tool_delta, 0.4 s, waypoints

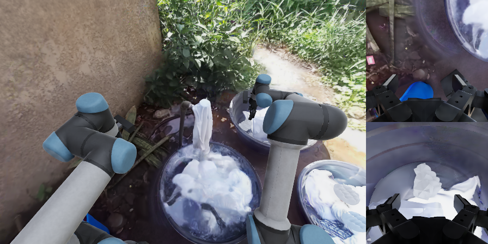R 430 860 817, -1 100 2, 22 -2 97, 85. L -270 609 354, 0 100 -4, 79 -2 -61, 85. Camera 1026, -2 75 66, 100 3 0

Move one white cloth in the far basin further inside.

R502495564503500470501 L500500500
